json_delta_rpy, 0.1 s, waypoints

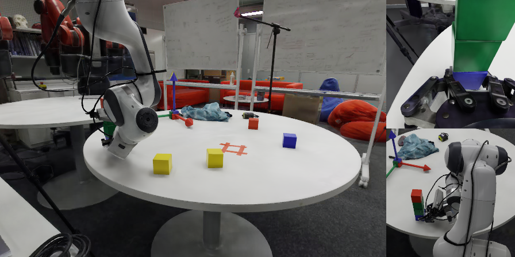R 497 169 22, 23 86 -46, 97 -25 0, 50. Camera 25 -567 324, 77 57 -28, 59 -81 1

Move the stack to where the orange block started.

{"arm": {"position": {"x": 0.0, "y": -1.1, "z": -1.1}, "rotation": {"roll": 0.2, "pitch": 0.1, "yaw": -0.2}, "grip": 0.87}}
